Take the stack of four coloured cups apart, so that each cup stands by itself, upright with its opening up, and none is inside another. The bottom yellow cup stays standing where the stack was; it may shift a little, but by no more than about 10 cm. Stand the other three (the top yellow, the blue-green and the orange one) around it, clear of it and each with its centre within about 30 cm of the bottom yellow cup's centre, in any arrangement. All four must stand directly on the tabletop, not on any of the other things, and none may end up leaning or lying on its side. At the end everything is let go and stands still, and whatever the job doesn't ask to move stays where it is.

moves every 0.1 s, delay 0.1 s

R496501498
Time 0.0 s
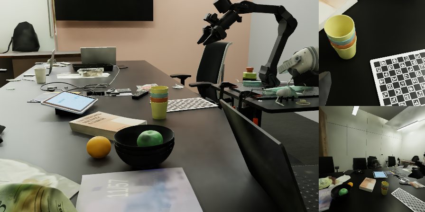C515 R546524610426566486481499598085

R485505492500499500500
R470511485500497499500
R457519477500495499500
R449527470500495499500
R445536464500494499500
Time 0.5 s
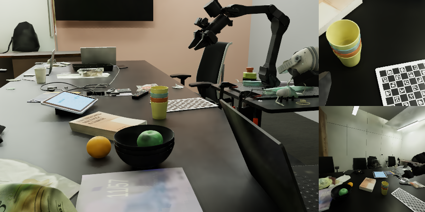C515 R533530604428567484477499597085

R446543462500494499500
R450548462500495499500
R457549463500495499500
R466546468501495499500
R476537475500496499500
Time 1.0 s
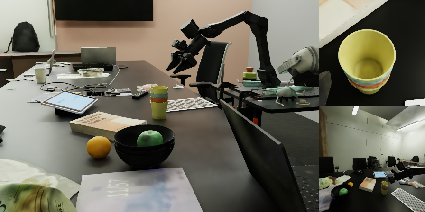C515 R510554585431569477468500595085

R486522484
R495508494
hold
hold
hold
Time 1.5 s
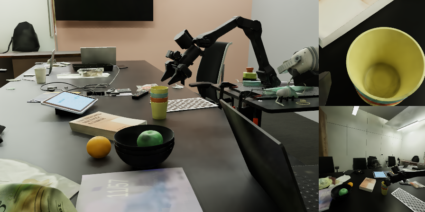C515 R505563580433570475465500594085

hold
R496502499
R493505499
R492506499
R493505499
R493504499
R494504499
